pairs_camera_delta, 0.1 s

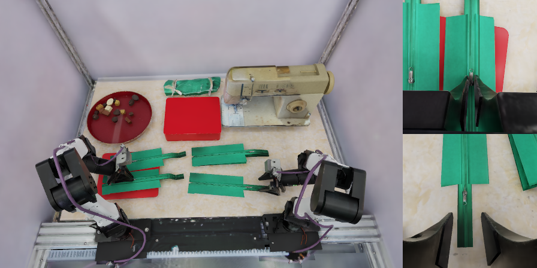R 231 195 943, -88 18 45, 9 -85 52, 41. L -274 170 951, 81 27 53, 16 76 -63, 8. Camera 954, -2 -51 -86

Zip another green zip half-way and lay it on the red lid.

R: position x=-1 y=+0 z=+0 rotation rx=+0.4 ry=-0.1 rz=-0.2 grip=+2 | L: position x=-5 y=-1 z=+4 rotation rx=+0.0 ry=+0.8 rz=-0.3 grip=-8
